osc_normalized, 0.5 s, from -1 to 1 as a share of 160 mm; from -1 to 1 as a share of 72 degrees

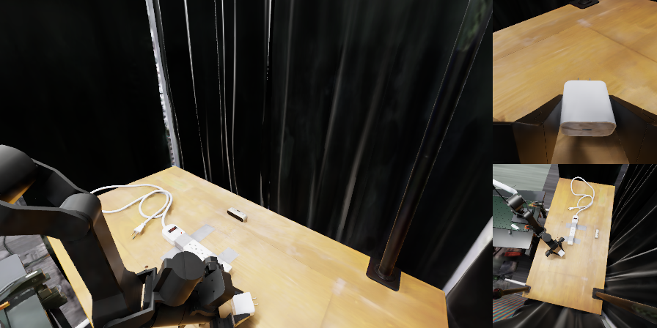R 384 -244 52, 74 -43 -52, -56 -82 -13, 38. Camera 173 -413 524, 72 54 -43, 60 -80 1

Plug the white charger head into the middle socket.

[0.101, 0.377, 0.275, 0.488, 0.175, -0.121, 0.38]
